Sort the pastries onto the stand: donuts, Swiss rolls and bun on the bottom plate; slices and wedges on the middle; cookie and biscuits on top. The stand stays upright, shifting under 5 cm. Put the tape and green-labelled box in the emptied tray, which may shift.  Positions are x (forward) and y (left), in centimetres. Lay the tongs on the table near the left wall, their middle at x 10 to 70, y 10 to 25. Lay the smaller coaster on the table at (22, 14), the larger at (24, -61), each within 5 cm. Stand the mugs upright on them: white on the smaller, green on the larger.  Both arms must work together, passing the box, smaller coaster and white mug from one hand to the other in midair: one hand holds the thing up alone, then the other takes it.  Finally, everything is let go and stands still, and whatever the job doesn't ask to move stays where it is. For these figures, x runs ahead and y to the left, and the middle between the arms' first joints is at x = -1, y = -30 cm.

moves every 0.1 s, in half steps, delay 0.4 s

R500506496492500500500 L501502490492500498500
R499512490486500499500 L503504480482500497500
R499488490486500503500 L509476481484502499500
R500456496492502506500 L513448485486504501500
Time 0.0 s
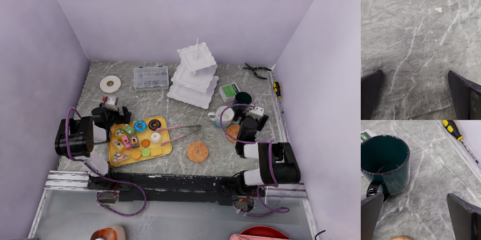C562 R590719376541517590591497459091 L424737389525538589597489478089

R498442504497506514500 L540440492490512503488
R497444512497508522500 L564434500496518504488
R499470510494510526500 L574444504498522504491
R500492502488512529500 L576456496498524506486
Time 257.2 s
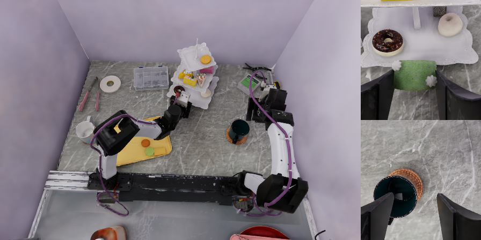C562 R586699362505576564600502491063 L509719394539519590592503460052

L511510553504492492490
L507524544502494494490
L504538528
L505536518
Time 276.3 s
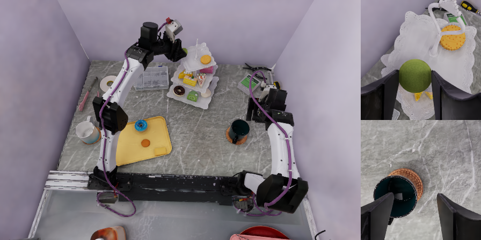C562 R586699362505576564600502491063 L506666428583527549552494415043

L508504536516490497490
L506504534514490497490
L506504532514490497490
L506504532514490497490
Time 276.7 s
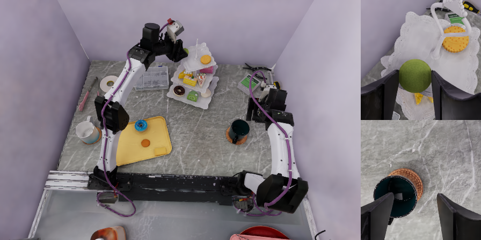C562 R586699362505576564600502491063 L507667429583526550553495415043

L506502530514490497490
L504496530516490497490
L502494528514490499490
L500494526512490499490
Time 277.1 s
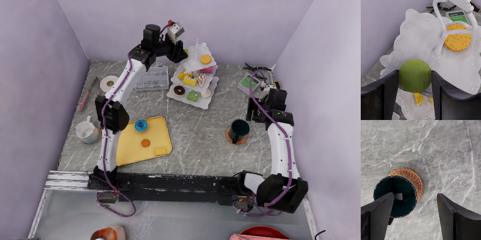C562 R586699362505576564600502491063 L508670430583527549553494415043

L500492526512490499490
L500492526512490499515
L499492524512490499515
L501492520510492499513
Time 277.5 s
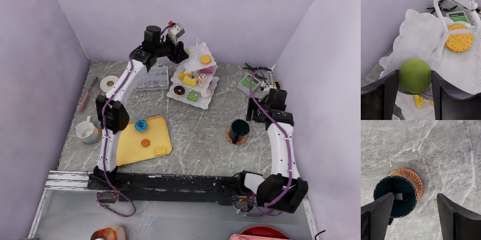C562 R586699362505576564600502491063 L508670430583526549552495415043

L503496516508496500500
L502500508
L502504506
L502504502
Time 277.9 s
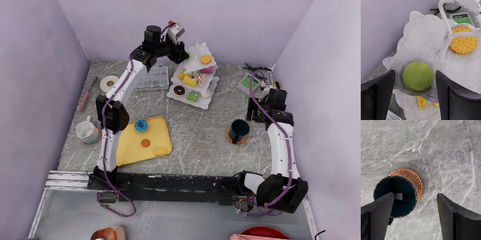C562 R586699362505576564600502491063 L508669432581525553556497417057

L502504500
hold
hold
hold
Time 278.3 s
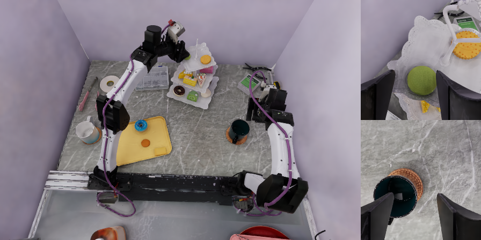C562 R586699362505576564600502491063 L508669433581523555556498417057

hold
hold
hold
R488506495496504502500 L496496496498500500500
